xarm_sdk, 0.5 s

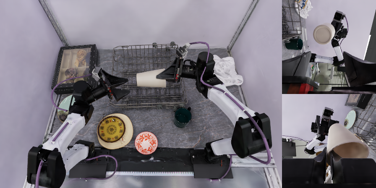R 285 -47 317, 22 97 -5, 29 -12 -95, 7. L 253 105 289, 53 -85 0, 1 0 100, 85. Camera -171 9 950, 50 4 -87, 1 -100 -4
right.set_servo_cartesian([285.2, -47.1, 317.0, -93.2, -17.7, -11.7])
right.set_gripper_position(70)
left.set_servo_cartesian([253.1, 105.0, 288.6, 90.1, 0.6, 31.8])
left.set_gripper_position(850)

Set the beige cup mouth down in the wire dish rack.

right.set_servo_cartesian([286.3, -46.7, 323.5, -91.8, -19.7, -12.2])
right.set_gripper_position(0)
left.set_servo_cartesian([258.2, 96.8, 286.5, 90.1, 0.6, 32.3])
